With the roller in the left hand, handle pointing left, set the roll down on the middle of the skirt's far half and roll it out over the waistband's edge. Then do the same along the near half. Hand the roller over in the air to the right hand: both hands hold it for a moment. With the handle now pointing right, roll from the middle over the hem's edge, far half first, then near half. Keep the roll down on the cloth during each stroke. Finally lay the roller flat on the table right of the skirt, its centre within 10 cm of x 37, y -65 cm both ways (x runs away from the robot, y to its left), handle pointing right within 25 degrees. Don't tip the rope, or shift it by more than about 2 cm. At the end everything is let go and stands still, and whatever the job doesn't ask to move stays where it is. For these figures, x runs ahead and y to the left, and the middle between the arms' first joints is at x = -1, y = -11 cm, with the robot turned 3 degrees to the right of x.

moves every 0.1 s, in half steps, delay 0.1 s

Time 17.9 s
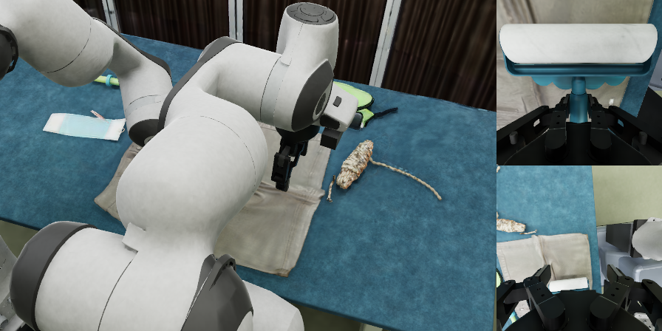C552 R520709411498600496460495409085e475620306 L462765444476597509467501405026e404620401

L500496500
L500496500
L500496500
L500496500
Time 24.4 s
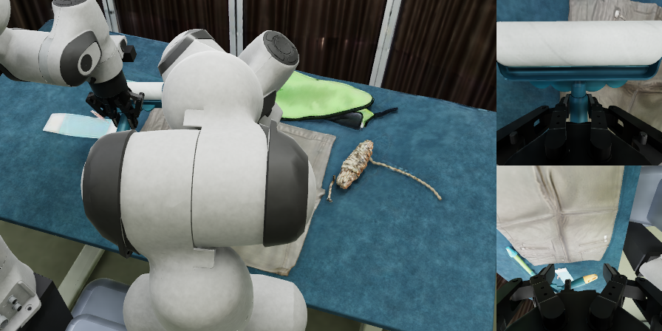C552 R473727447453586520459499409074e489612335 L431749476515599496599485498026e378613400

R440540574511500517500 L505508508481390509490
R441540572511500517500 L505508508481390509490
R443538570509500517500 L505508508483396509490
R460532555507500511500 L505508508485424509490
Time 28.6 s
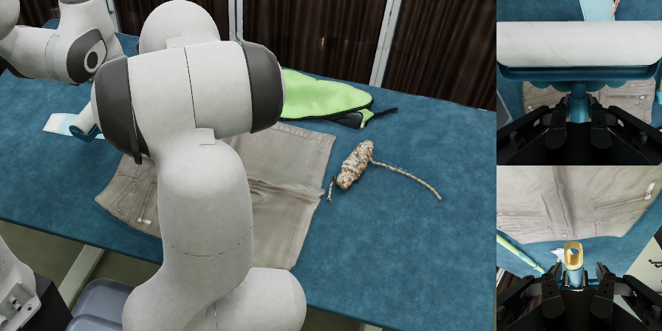C552 R444746470439574527459499409053e483619371 L432750477513599495542499591026e381614401

R489524517
R489526517
R489526515
R493522514500498500490
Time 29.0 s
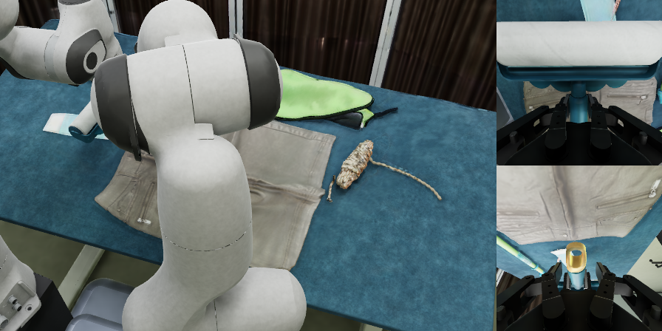C552 R443748471439574527459499409053e483620372 L432750477513599495542499591026e380614401

R495518514500500500490
R499514512500500500460
R499512512500500500460
R499510510500498498460
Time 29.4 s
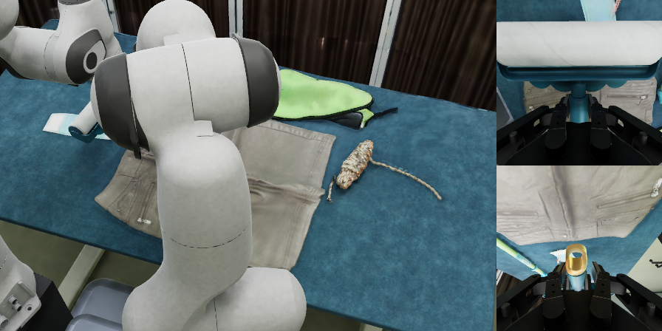C552 R443748471439575527458499409031e482621373 L432750477513599494542499591026e380614401

R497510508500498500469
R498510506500498500472 L502498502
R500510504500498500472 L504498502
R500510504500500500472 L506498500
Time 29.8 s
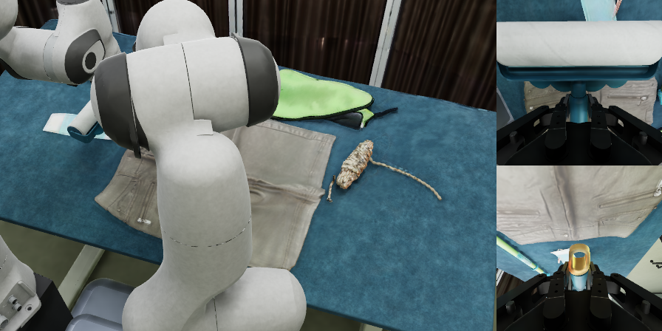C552 R442748472439574527459500409029e482621374 L431750477513599495542499591026e380614401

R502510502 L506498500
R502510502 L508498501
R502510502 L508498501
R502510502 L508498501
R502510502 L508498501
R502510502 L508498501
R502510502 L508498501
R502510502 L508498501
R502510502 L506498500
R502510502 L506498500
R502510502 L506498498500500500534
R500510502 L506498498500500500534
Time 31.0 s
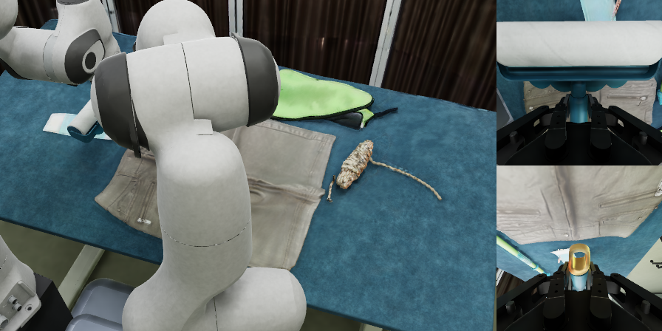C552 R443749472439574527459500409029e482621375 L432750477514599495542499591031e380614401

R500510500 L504498498500500500534
R500504502 L494504500500498502524
R500492504 L478482498498496504540
R500484506 L476454500498496504531
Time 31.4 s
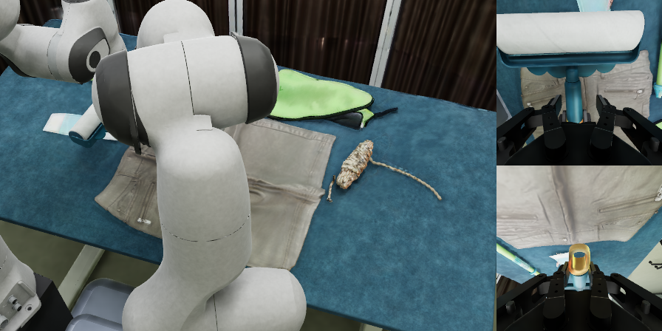C552 R443752472439575526459499409029e482622376 L435748477514599496542498590063e379614400

R500482504 L470424502498498504522
R500486500 L468404504500498502512
R500488494 L464400505
R532488496495498490490 L451408506
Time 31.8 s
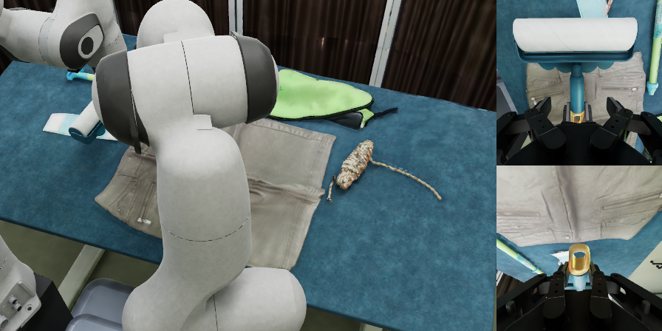C552 R442751473439575527459500409029e482622376 L434737478515599496541498591085e373613395

R562488501491498479490 L441416508
R586490502486496471490 L437426509
R600488505484498469490 L447454508498500506500
R604490508484498467490 L462478503498500506500
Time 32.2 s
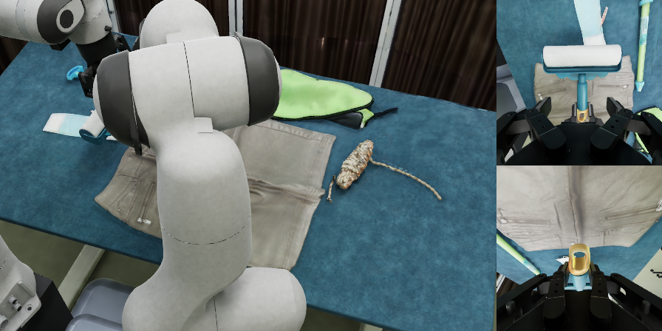C552 R454749475449583522461501408029e483621374 L428723480516599496541497591085e366613388

R600492509484500467490 L474498500497502508500
R600494509482498467490 L478508500499502508500
R598494509482498467490 L480510501499502508500
R596494507482498467490 L480510501499502508500
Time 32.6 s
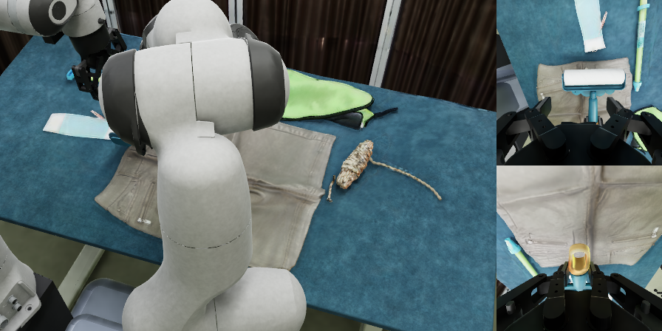C552 R467747477463591518462503407029e485621373 L427723479516599496541498591085e364613386

R596496505480498466490 L482508501500502506500
R598496505478498466490 L486508503
R600498505478498466490 L492506501
R602502507478498466490 L498506502
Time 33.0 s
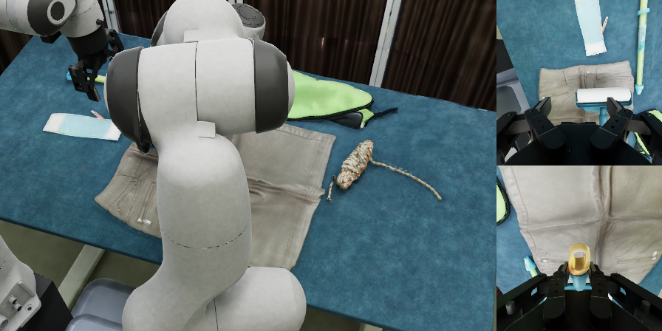C552 R483745479480597511465504407029e486621374 L425723480513599495542499591085e365613386

R606506510480500466490 L500504500
R603512512480500466490 L502504500
R583514510482500473490
R574520507484500479490
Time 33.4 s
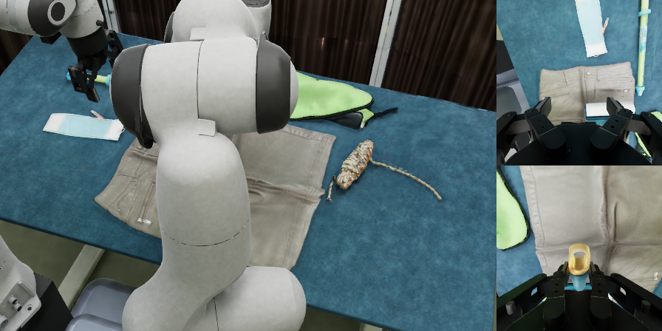C552 R495744481492599507466504406029e487622376 L425724479513599495542499591085e365613387

R566522507485502483490
R564524505487502485490
R560522502489502487490
R554520500489502489490
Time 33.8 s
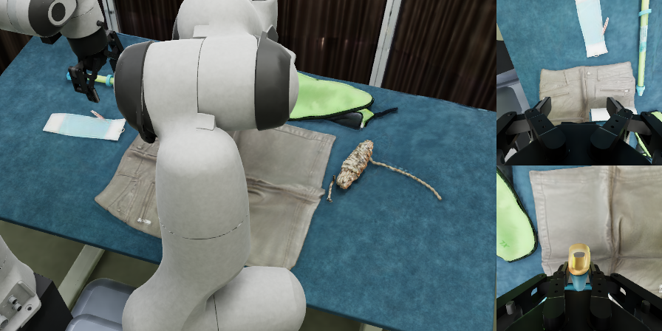C552 R501745483496600505466503406029e487623378 L425724479513599495542499591085e365613387

R548518500489500491490
R544516497489500491490
R542516497489500491490
R542516497489498491490
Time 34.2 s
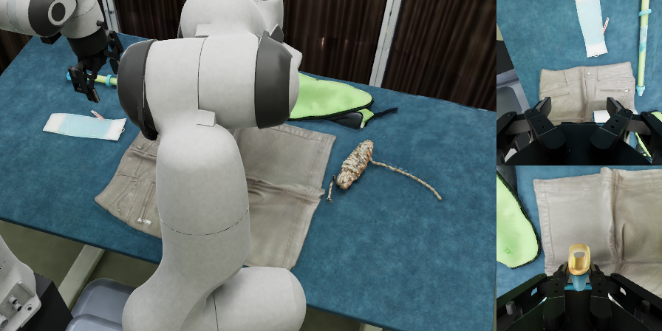C552 R505746483498600504465503406029e488624380 L425724479513599495542499591085e365613387

R542516495489498491490
R538514495491498491490
R535514493490498493490
R529512492490498493490
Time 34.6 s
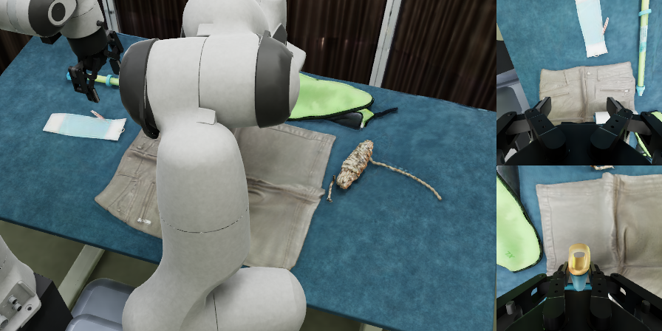C552 R507746484499600504465503406029e488624381 L425724480513599495542499591085e365613387

R527512492490498493490
R525512492490498493490
R525512492490498493490
R521512493492498495490
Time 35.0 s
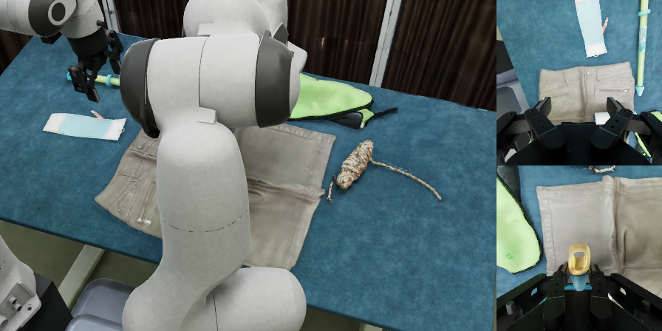C552 R508746483500600502466502406029e488625381 L425724480513599495542499591085e365613387

R514508497494500496490
R508504499
hold
hold
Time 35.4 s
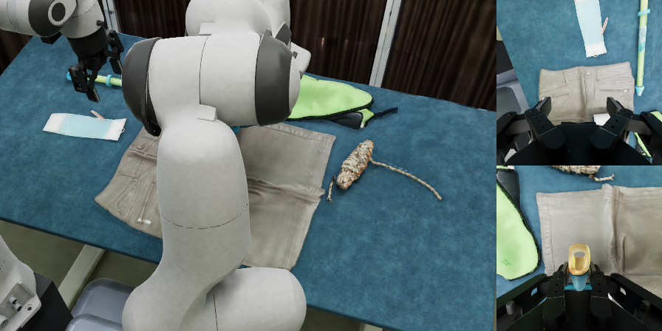C552 R511748483502600499467500406029e488626383 L425724480513599495542499591085e365613387

R496498500
R496498500
R496498498
R496498498
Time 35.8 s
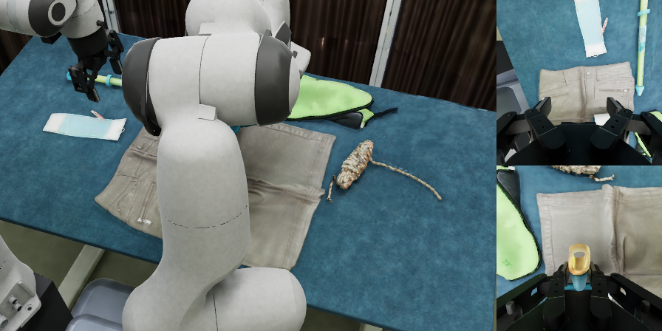C552 R511748483502600499466500406029e488626383 L425724480513599495542499591085e365613387

R496498498
R496498498
R496498498
hold
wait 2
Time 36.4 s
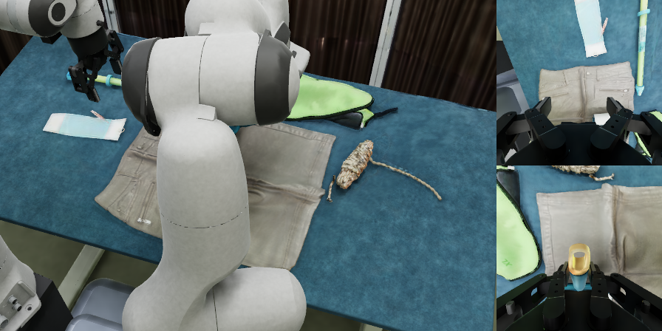C552 R510748483502600499466500406029e488626383 L425724480513599495542499591085e365613387

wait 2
R506520494
R513542493
R525552488
R537558489
R553546488
R565532487
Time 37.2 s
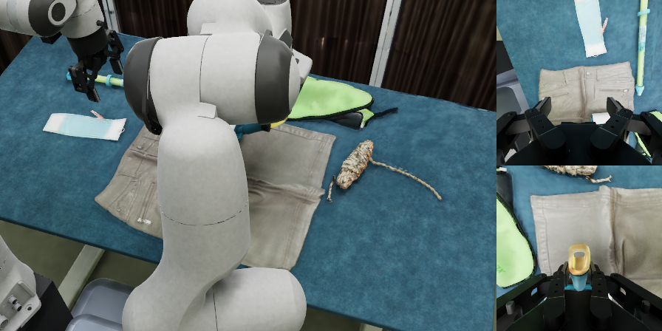C552 R515754480503600497465498406029e490627384 L425724480513599495542499591085e365613387

R580520482504498498490
R590514476
R570514481504498496490
R574512477502496494490
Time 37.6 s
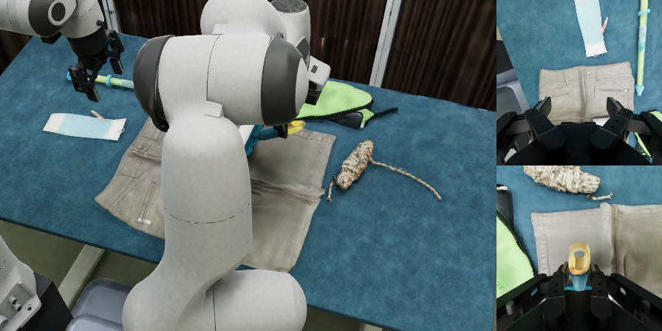C552 R525754477503600497464498407029e492627385 L425724480513599495542499591085e365613387

R576510473503496492490
R560510480502496494490
R570510475501496492490
R578510472501496490490
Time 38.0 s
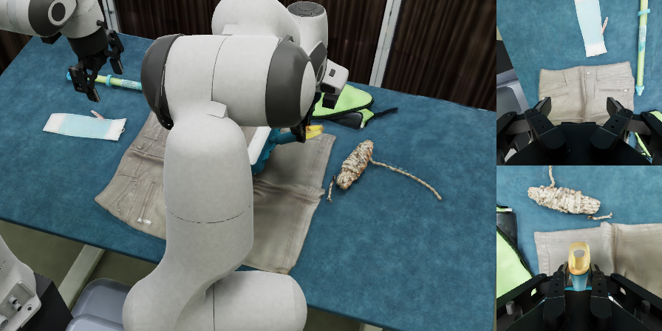C552 R535754474507600496464499407029e494627384 L425724480513599495542499591085e365613387

R562510476501496492490
R570512473501496492490
R576512469501494490490
R562514476501494492490
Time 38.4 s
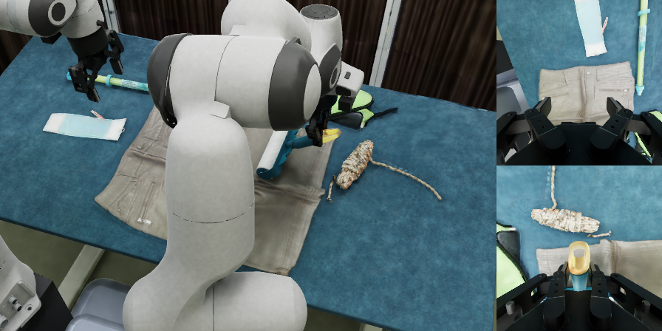C552 R544754471511599494464499407029e496627384 L425724480513599495542499591085e365613387

R570514473501494492490
R578516472501494492490
R564516477501494492490
R574516473501494492490
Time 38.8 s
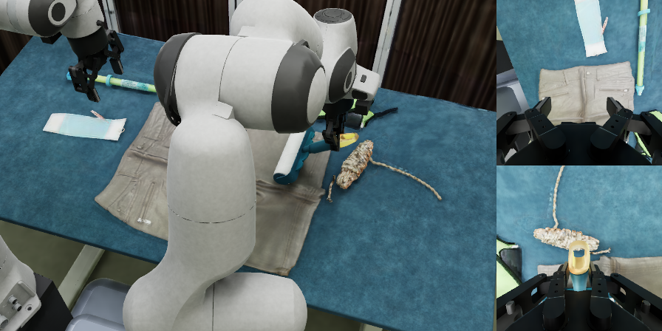C552 R555753466515599493464499407029e498627384 L425724480513599495542499591085e365613387

R580518472499494490490
R564518479499494492490
R572520477499494492490
R580520476499494492490
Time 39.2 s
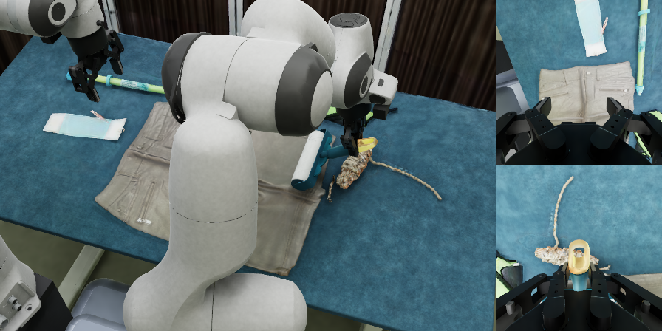C552 R563753463518598492463499407029e500627383 L425724480513599495542499591085e365613387

R567520483499494492490
R565520485499494492490
R559520488499494492490
R549520494498494494490
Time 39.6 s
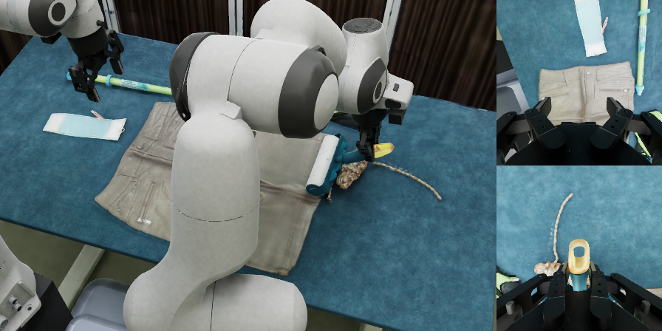C552 R571753459521597491463500407029e501627383 L425724480513599495542499591085e365613387

R540520497498494494490
R528492502500494496490
R518464507500494496490
R486454499502494500490
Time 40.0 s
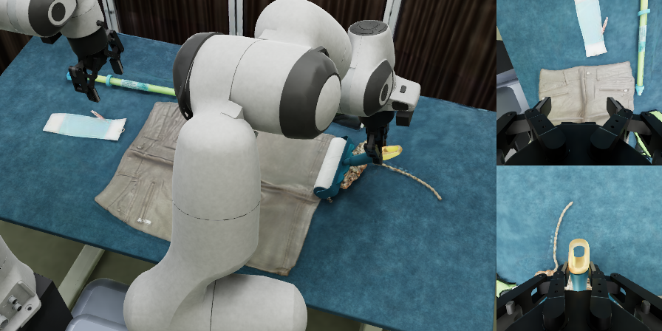C552 R574752458523597491464500407029e502627383 L425724480513599495542499591085e365613387

R455446489502494504490
R428446477502496506490
R408464465503498510490
R397484456505498512490
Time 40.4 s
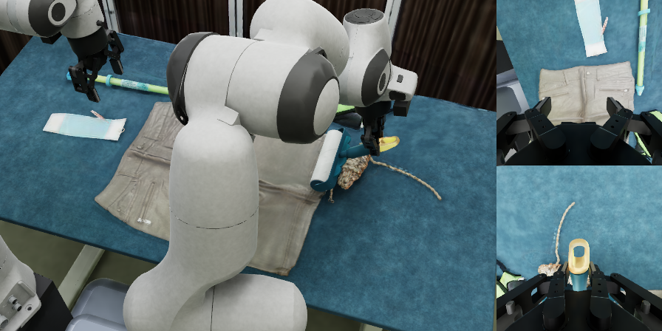C552 R566745458521597492465500406029e500623377 L425724480513599495542499591085e365613387

R395498452505498514490
R419504458505500512490
R419508462507500513490
R414510464507500513490
